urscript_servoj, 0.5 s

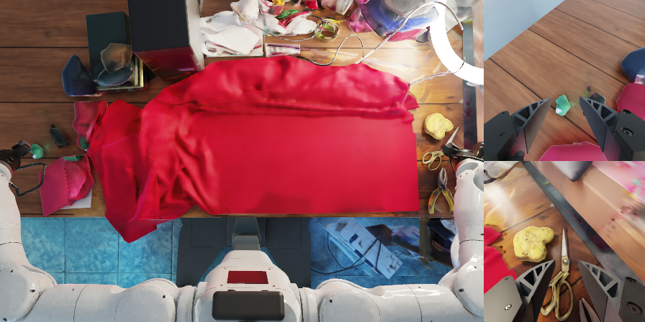R joints -9 -2 -25 -64 110 27 -6, 376 -703 58, 45 -30 -84, -55 -84 1, 39. L joints 11 -1 12 -55 -105 39 -1, 367 754 117, 44 29 -85, 58 -81 3, 59. Camera 302 5 1123, 3 1 -100, 1 -100 -1
servoj([-0.1487, -0.0367, -0.4401, -1.1107, 1.9180, 0.4761, -0.1038]) # right
rq_move(145) # right
servoj([0.1929, -0.0233, 0.2060, -0.9678, -1.8364, 0.6818, -0.0133]) # left
rq_move(88) # left

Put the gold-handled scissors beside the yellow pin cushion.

servoj([-0.0830, 0.0231, -0.3778, -1.1723, 1.8690, 0.5720, -0.1477]) # right
rq_move(141) # right
